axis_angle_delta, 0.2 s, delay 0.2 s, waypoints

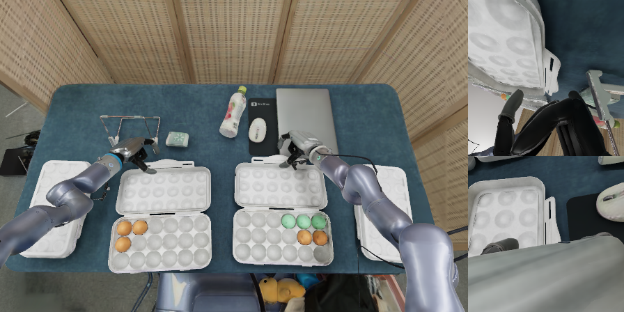R 538 -190 62, -18 64 -74, 96 -3 -26, 67, tips 3 82 133, -3 140 149, -17 76 98, -26 86 79, -42 85 69. L 516 240 57, -13 -77 -63, 96 6 -27, 69, tips 17 81 133, 34 141 148, 33 79 88, 40 87 67, 56 85 58. Camera 225 -19 858, 36 -1 -93, 0 -100 1

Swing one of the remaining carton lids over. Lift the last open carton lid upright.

right position: -0.6 2.2 -2.5; rotation: 0.68 -0.42 -0.60 0.1; gripper: 5.8; thumb: 0.0 0.2 -0.2; index: -0.1 -0.2 0.0
left position: -0.4 -2.6 -2.0; rotation: 0.76 -0.42 -0.49 0.1; gripper: 5.8; thumb: -0.1 0.2 -0.2; index: 0.1 -0.3 0.0
